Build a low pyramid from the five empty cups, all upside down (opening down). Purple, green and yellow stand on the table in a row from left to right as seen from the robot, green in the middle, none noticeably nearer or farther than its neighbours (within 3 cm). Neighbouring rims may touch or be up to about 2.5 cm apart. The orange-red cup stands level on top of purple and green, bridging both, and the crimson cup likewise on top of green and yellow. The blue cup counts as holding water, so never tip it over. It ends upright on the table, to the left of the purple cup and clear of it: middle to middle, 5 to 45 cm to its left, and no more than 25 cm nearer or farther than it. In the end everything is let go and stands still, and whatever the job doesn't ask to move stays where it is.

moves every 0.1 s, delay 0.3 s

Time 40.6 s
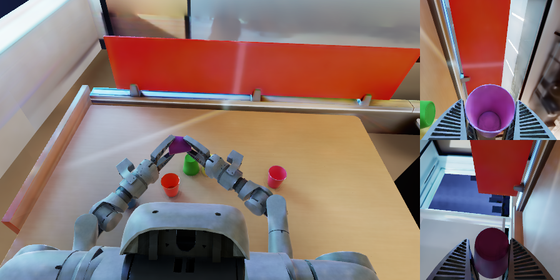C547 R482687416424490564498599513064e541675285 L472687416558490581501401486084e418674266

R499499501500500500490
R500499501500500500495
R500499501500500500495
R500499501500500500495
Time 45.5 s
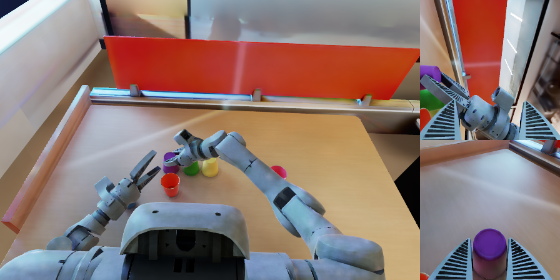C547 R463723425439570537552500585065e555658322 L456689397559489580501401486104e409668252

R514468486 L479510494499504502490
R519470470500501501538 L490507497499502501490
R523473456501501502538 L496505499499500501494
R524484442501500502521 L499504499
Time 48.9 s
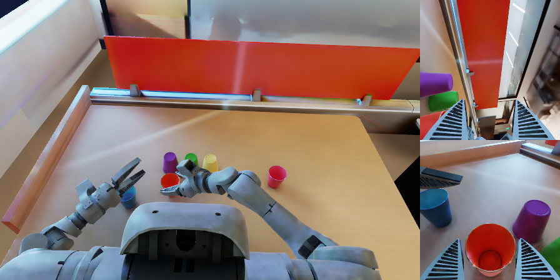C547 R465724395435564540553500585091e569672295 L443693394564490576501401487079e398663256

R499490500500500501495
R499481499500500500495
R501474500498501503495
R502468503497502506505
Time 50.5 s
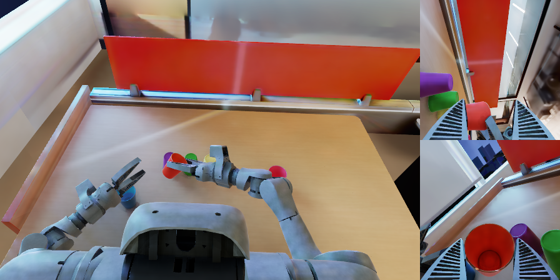C547 R473700404417529547554560559085e562676284 L443693394564490576501401487079e398663256

R508490507487509523500
R509490508487510523500e471500490
R508491508488510522500e470499490 L507500500
R505491505487509523500 L515500501
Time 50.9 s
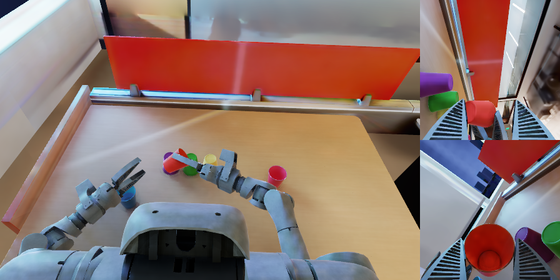C547 R476697406416513553540581543085e555677280 L443693394564490576501401487079e398663256

R505492504489508521500 L526500501
R504495504490506518500 L533499502
R504496503492505513500 L536498510
R502497502495503508500 L537497518
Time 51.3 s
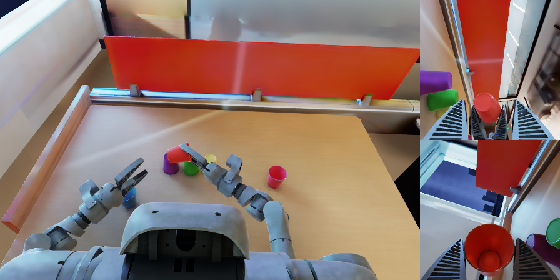C547 R481692411424495565514596523085e544677277 L447693394564491576501401487079e400665256

R500498499498501504500 L533494527
L530492532
L523492530
L518494526
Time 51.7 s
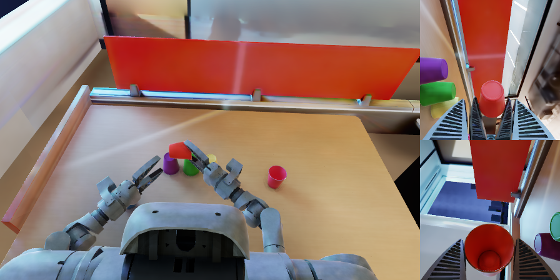C547 R483690412430489570500599515085e538676275 L462693398564491576501401487079e407669257

L513496519500500500495
L510497514500500500495
L505498508500500500490
Re505501498 L502499504500500500490
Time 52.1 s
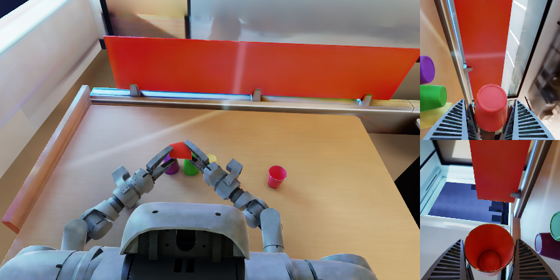C547 R483690412430489570500599515085e538676275 L471691408564491576501401487078e412672264

Re505501498 L500500501500500500490
R501502500 L501500500500500499490
L501501500500500499490
L500501501500500500490
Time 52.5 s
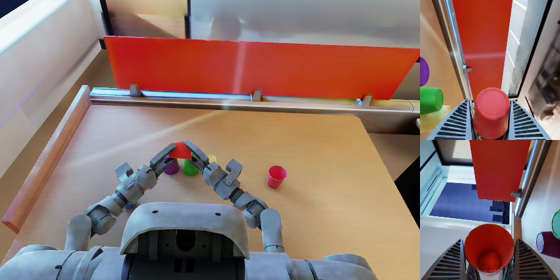C547 R483690412430489570498599514085e538676275 L473690410564491576502401487063e413673266

L500501500500500500490
L500501500500500500495
L500501500500500500495
L500501500500500500495
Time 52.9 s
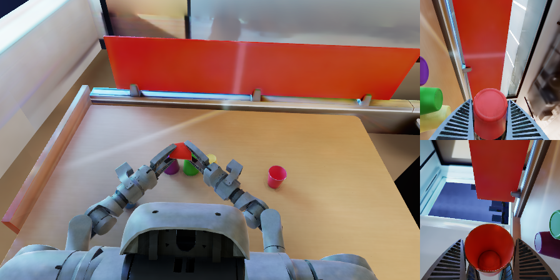C547 R483690412430489570499599514085e539676275 L473690411564490576501401487056e413673267

L500500500500500500505
R500499500500500501524
R500499500500500501524
R505501495500500500516
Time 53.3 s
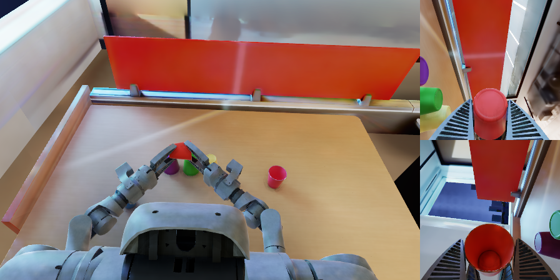C547 R483690412430489570499599514085e539676275 L473690411564490576501401487056e413673267

R511502491
R519504485500500499500 L500499501501501504500
R524505480500500497500 L500499503501502508500
R534506480500499490500 L501496505502504514500
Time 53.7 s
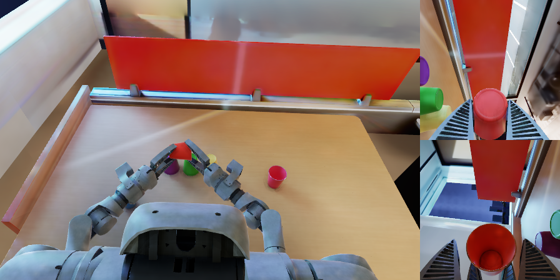C547 R484690411430489571499599515106e540676273 L473691411564490576501401487056e413673267

R541508482501499485500 L502495506503505518500
R545508486502499480500 L503494507504506522500
R546509487502499477500 L504495507504507524500
R546507490502499477500 L504494507504508525500
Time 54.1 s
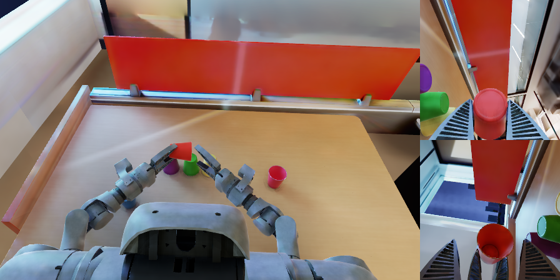C547 R496691405430494571507599515106e546677268 L473691412567499574515402485056e409671269

R544507491502499477500 L503494508504508526500
R543507492502499477500 L503493508505508526500
R543508493502499476500 L503493508505508526500
R544509494502499476500 L502494508504507526500
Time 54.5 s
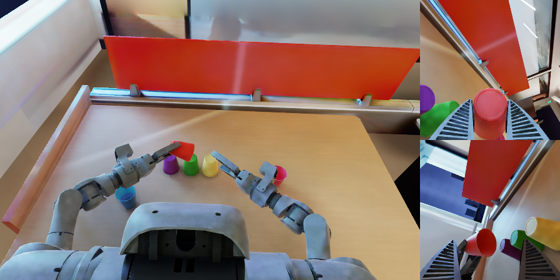C547 R514693401431513571536592518106e558677263 L474691415571518568544413478056e402667275

R544508495502500476500 L501493509504507526500
R545509495502500476500 L501494509504507526500
R544508495501499476500e539486494 L501494510505507526500
R545509495501499476500e541483493 L501495510505507526500e482470538
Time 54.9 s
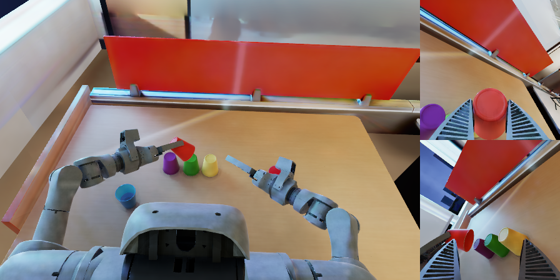C547 R532694399438532572563575520106e570675262 L475691418567539563569435468056e396662286

R546507497502500476500 L499495510504507526500e483466540
R547509498503500476500 L495495512505506525500
R546509497503500476500 L498497511505507524500
R545510496502500477500 L499502509503506519500e498476531
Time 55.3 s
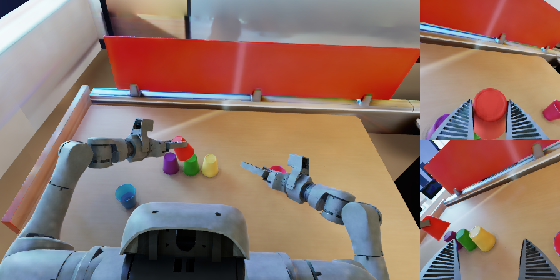C547 R548697397451549572583551522106e583670260 L476692421555558560584466457056e392654300

R544512497502500477500e525481487 L498503508503504515500e496476524
R540515498502500480500e521482486 L496509507502502509500
R533517497502500483500 L499514505502501504500
R521520497501500489500 L498517503
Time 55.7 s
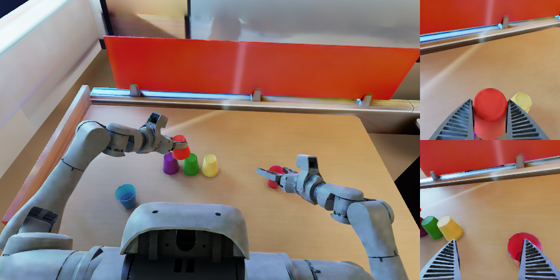C547 R566700396469560574595522523106e592665256 L476694424540570559586494449056e391645312

R512521498500500494500 L499517499e492489499
R507519499 L499513499e491487501
R504516499 L495506503
R503509500 L498502502
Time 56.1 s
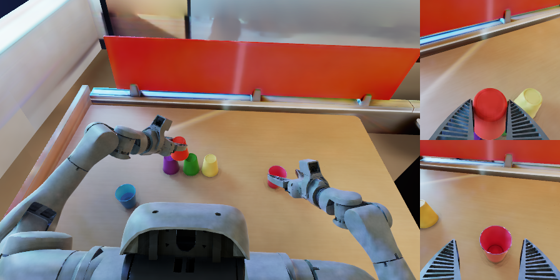C547 R576706395480563575597503523106e597660252 L475698426537570561585500448056e390642315

R503504500
R503501500
R503501500
R503501500
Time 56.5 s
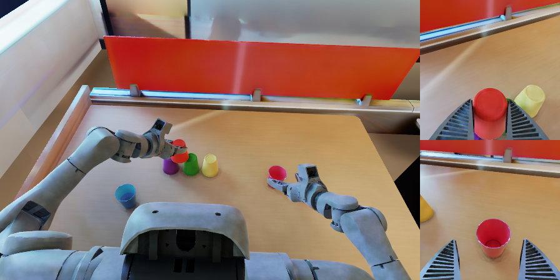C547 R577712395482564575597501523106e597660250 L475702426537570561585500448056e388639315

hold
hold
hold
R500505506 L500501500500500500516
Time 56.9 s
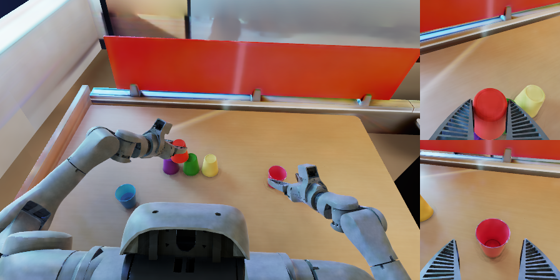C547 R578712395482564575597501523106e597660250 L475703426537570561585500448056e388639315

R500509512 L500503500500500500516
R498513522 L499497498500500500512
R497515528 L498491497
R497512528 L498481494e493487502
R497508525 L497476492e491483502
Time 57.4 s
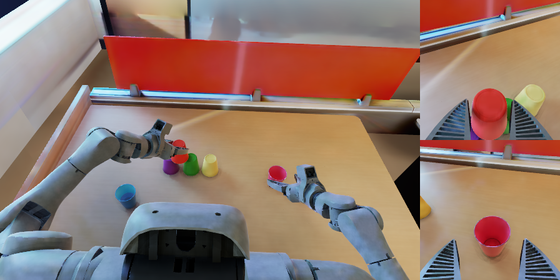C547 R578716397482565574597501523107e597661253 L475703426537570561585500448070e387639315

R497505519502500500495 L494466494500500500508
R498503515501500500495 L494462493500500500508
R498501509501500500490 L497466490500500498505
R499498506501500500490 L500471489499500495500e486477494
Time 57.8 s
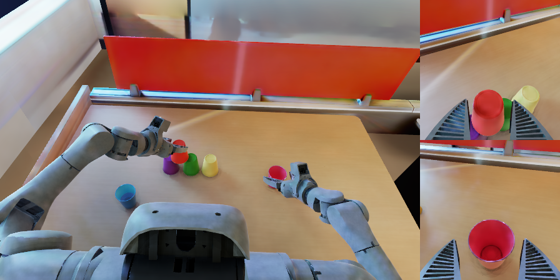C547 R576723404482565574597501523107e596663259 L475698424537571560585499448071e385636314

R498498503500500500490 L502480489498500493500e485477491
R498498502500500501490 L499480495499498491500
R499499500500500501490 L505486492497498487500
R499500500500500500490 L509494488495498485500
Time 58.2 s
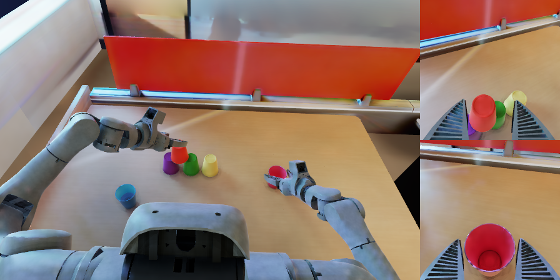C547 R576724408482564574597500523093e595664262 L474685419541570559585494448078e382630313

R499490500500500500495 L510499488495498484500
R499480500500500500495 L511502489495497482500
R497473501500501504495 L512507489494497481500
R493471500500501507505 L513509489494497481500
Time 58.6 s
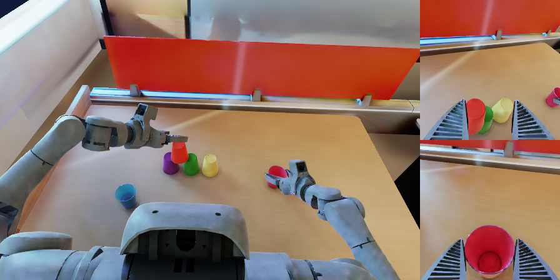C547 R576723408482564575597500523085e595664263 L476678417551564558584476451078e378628307

R485473501500502513500 L514510489494497481500
R478476502500502519500 L514510490494498481500
R473480503500502524500 L513511491494498481500
R473482503499503526500 L512511493495497482500
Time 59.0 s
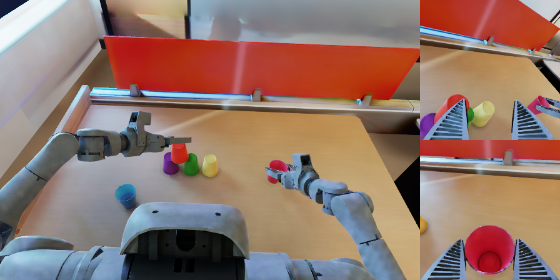C547 R574713408478562575597507522085e595664264 L481679413564553556577452457078e377633299

R471484504499503527500 L512511493495496482500
R471485504500503528500 L513510494495496481500
R471487504500504528500e469515501 L513510494495497481500
R473486505500504528500e468514502 L513511494495497481500
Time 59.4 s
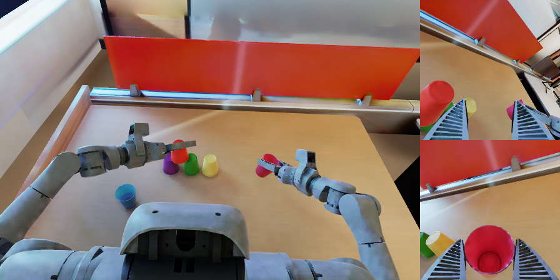C547 R563705410462552576590539519085e589668265 L486682410575539554563431463078e379641292

R471486505500504528500 L513511495495497482500
R472487505500504528500 L514511495494497482500
R472486505501504528500 L516509497495497481500
R471487505501504528500 L517507498495497480500
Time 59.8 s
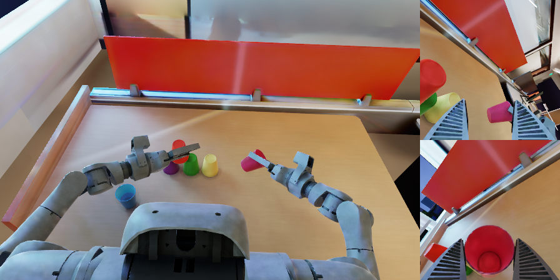C547 R552700411448534578570570515085e578673266 L491686407581523555544415471078e383649287

R471487505500504528500 L517507499495497482500
R472486505500503528500 L518507501495497483500
R475487505500503525500 L518504503496497484500
R479489505500503522500 L518501506497497486500
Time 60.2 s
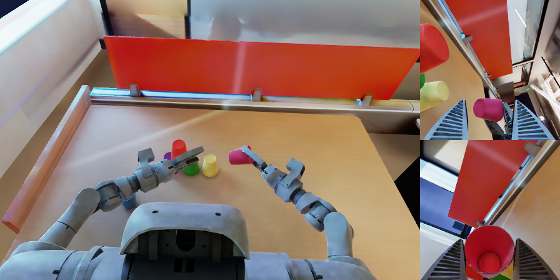C547 R540696412443512581539591514085e566676266 L498690405582506556522405479078e390657285

R485491503500502516500 L520498511498498490500
R490494503500502511500 L522497515498499492500
R496495502501501505500 L522494519500499495500
R499496502 L522493520
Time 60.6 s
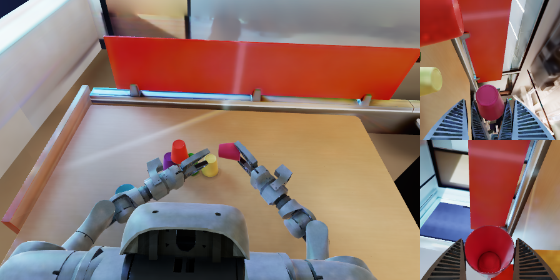C547 R531692414445494583509599513085e555678268 L505693405581494559504401485078e399664286

R501497502 L519492518
R501498501 L516494515
L512495512500500500495
L510496510500500500495
